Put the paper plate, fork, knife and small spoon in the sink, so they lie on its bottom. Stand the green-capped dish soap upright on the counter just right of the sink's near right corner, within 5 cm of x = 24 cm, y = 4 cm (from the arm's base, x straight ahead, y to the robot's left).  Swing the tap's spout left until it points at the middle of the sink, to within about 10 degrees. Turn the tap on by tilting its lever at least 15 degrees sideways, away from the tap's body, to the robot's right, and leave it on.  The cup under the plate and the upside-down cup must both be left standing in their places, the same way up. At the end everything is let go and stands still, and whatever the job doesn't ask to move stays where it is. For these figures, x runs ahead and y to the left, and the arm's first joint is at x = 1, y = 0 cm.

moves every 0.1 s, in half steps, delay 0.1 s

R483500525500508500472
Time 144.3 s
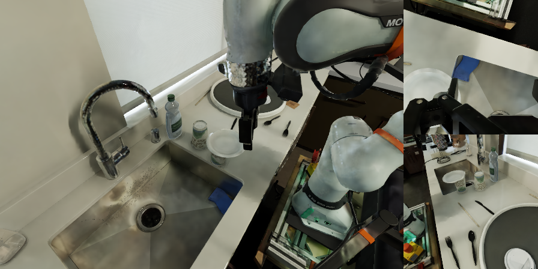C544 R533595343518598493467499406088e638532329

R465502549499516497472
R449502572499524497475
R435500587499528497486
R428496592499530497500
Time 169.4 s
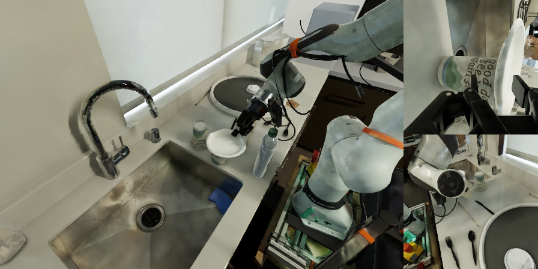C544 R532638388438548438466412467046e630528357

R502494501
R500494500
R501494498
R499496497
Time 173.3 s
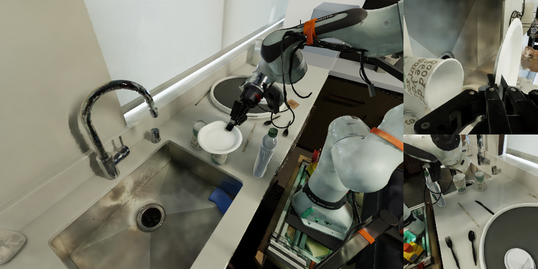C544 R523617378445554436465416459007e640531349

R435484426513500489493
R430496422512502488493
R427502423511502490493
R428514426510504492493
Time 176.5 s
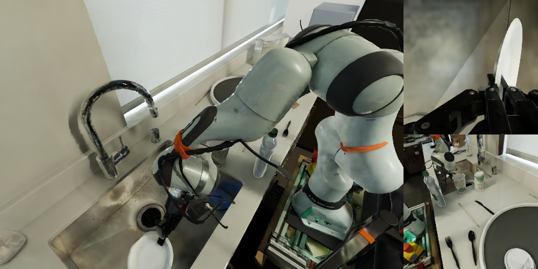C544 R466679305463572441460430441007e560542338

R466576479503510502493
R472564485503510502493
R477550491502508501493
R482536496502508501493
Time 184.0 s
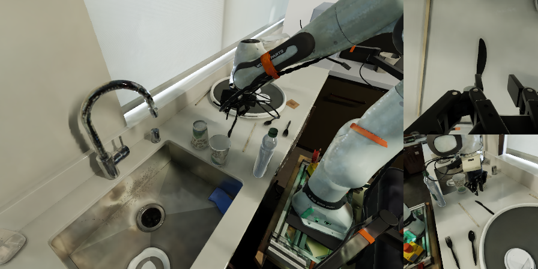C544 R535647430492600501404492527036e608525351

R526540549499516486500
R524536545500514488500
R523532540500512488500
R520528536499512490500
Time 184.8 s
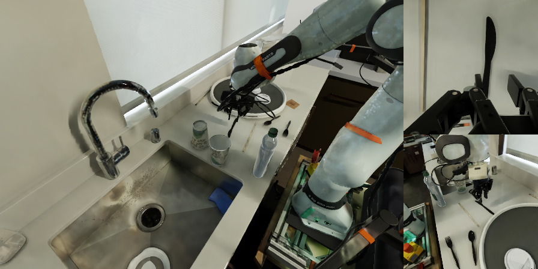C544 R539653437496600500406496534036e603526357

R517524527501510491500
R514520523501508491500
R512516519501508491500
R510514518501508491500
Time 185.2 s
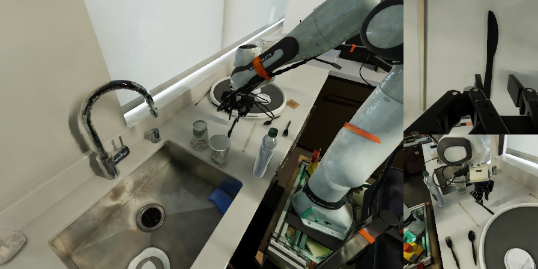C544 R540655439497600500406497535036e601526358

R511512516501506491500
R511512516501506491500
R511512513500506493500
R506508509499504495500
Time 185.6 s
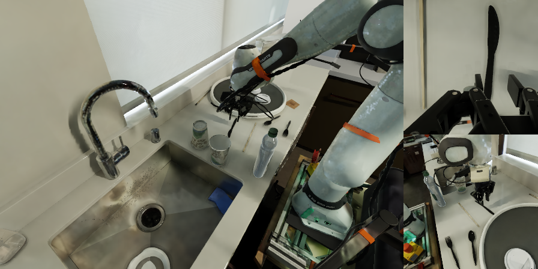C544 R540655440498600500407498537036e600526359

R503504502
hold
R499496495
R500496493
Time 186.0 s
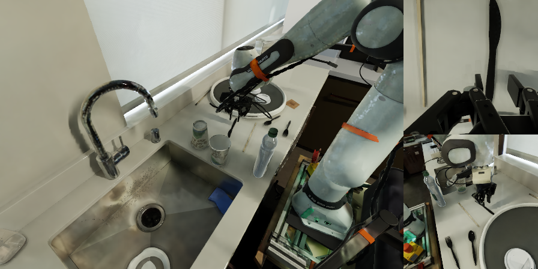C544 R541657442500600501408500538036e599527361

R500496493
R501496494
R502496497
R502496497
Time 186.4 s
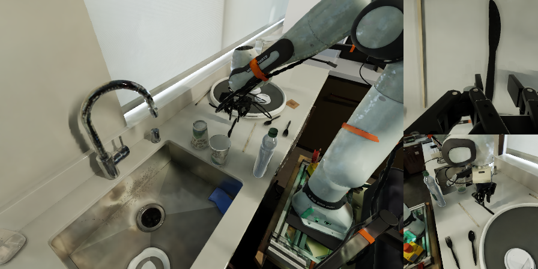C544 R541657441501600500407501538036e599527361

R502496497
R502496497
R501496498
R501496498
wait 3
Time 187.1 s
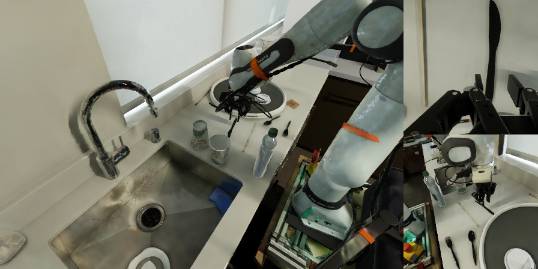C544 R541656441501600500407501538036e599527360

hold
R502502497
R502502497
R501508498
R500514500
R500518500
R496522502
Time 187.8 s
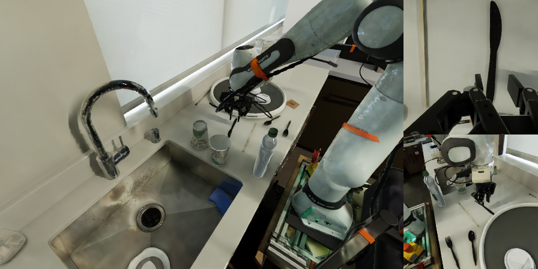C544 R541656440501600499407501538036e599527360

R495526504
R493526508
R491530511
R490534513
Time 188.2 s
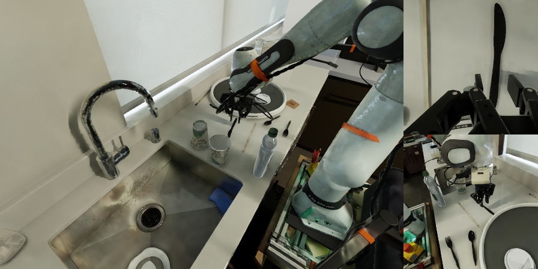C544 R542658440502600499407502538036e599527360

R489534514
R487534513
R488536512
R488534512
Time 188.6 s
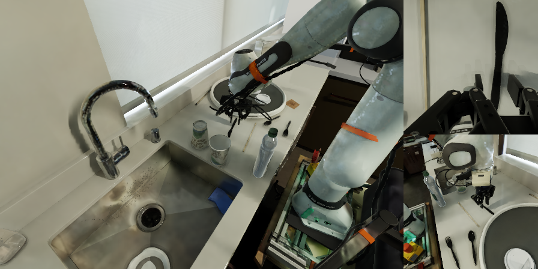C544 R542660440502600499407503538036e598527362

R488532512
R488532512
R487530511504500505500
R487528511503500507500
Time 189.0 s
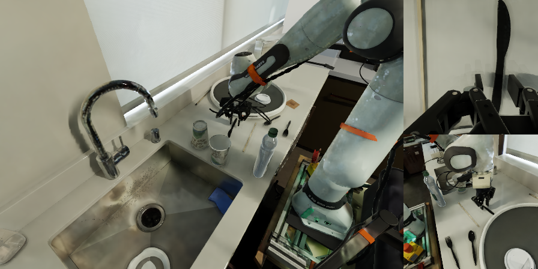C544 R542663440503600499407503538036e596528363

R488526509
R488526509
R488526509
R488526509
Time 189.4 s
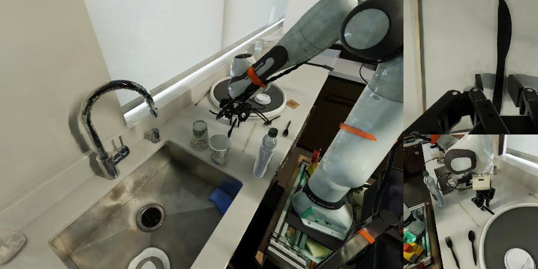C544 R542664440502600499408502538036e595528364

R488526509
R488526509
R488526509
R488528509
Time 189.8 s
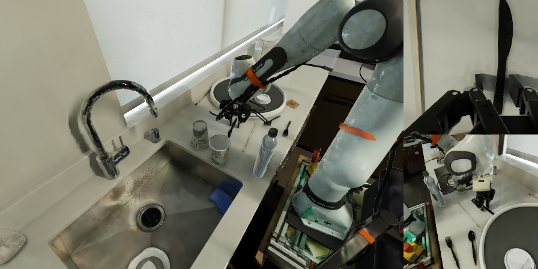C544 R542666440502600499408502538036e595528364

R500500500500500500500
hold
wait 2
R500500500500500500464
R500500500500500500464
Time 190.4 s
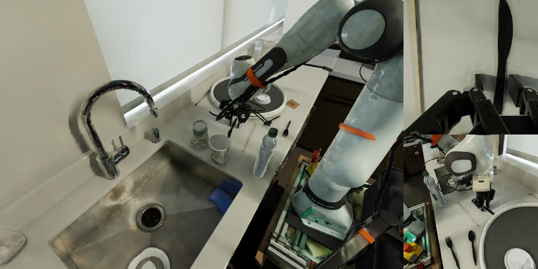C544 R542666440502600499408502539035e595528364

R500502500500500500467
R500502500500500500478
R500502500500500500488
R500502500500500500491
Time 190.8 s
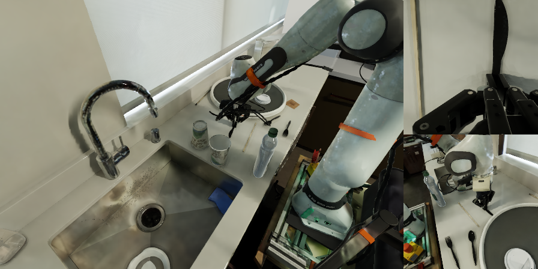C544 R542666440502600499408502539009e595528364

R500502500500500500491
R500502500500500500491
hold
hold
hold
hold
hold
hold
R500504500
hold
R500500500
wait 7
R498470499
R498440499
R483396485
R468358476502498501491
R448340459
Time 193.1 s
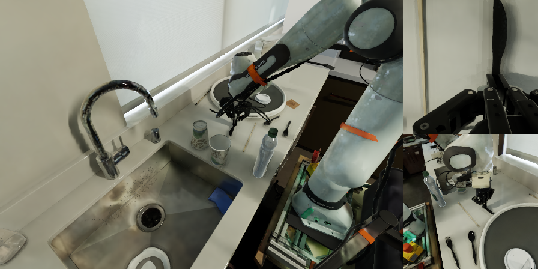C544 R541660439502600498408503538009e598527361

R436338444502496501491
R427354428503496499491
R421368419503494499491
R428398421
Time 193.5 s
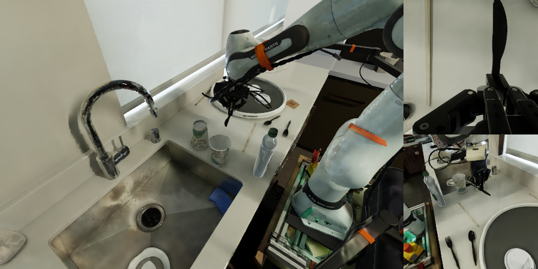C544 R532638430501600498406502535009e607525352

R434420427501496498491
R441442431501496498491
R442454434
R439462430500496500491
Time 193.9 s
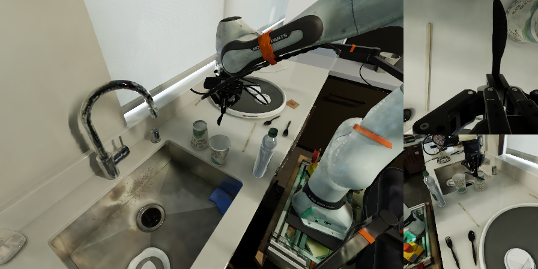C544 R522628419502600500405502532009e610525347

R436466424
R437472419497496501491
R436476417497496501491
R436482417497496501491
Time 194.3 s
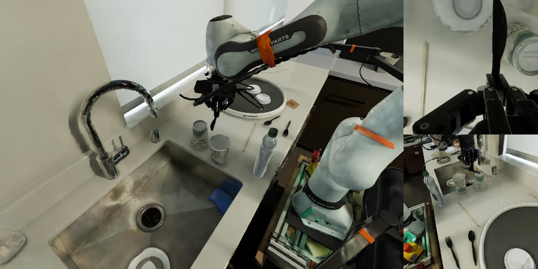C544 R514625408502600501404502528009e610525345

R434486416497496501491
R434494416497496501491
R434502416497496501491
R433512417497496501491
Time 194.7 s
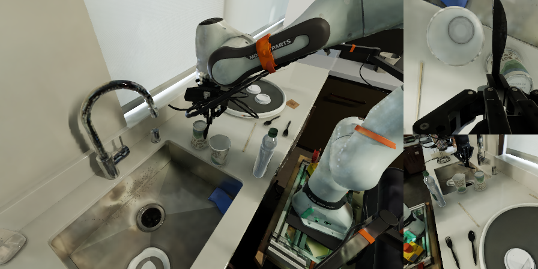C544 R507624395502600501403502525009e609525344

R431520418496496502491
R428530421496496502491
R427538423496496502491
R430548427
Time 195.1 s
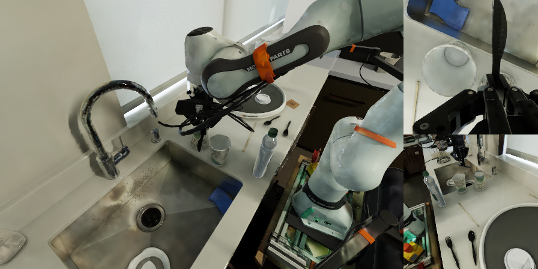C544 R501627383504600501402503521009e606525344

R434554427495498504491
R439562430497498505491
R447568430497498505491
R454574432497498505491
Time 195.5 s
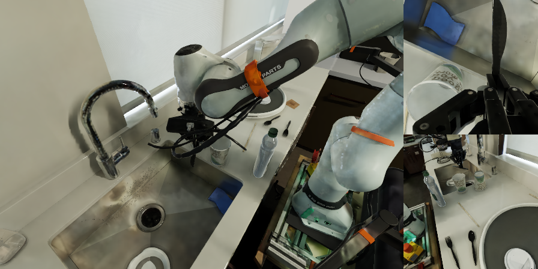C544 R495635373504600501402504518009e600525345

R462578435
R467582438
R473584441497500505491
R476586443
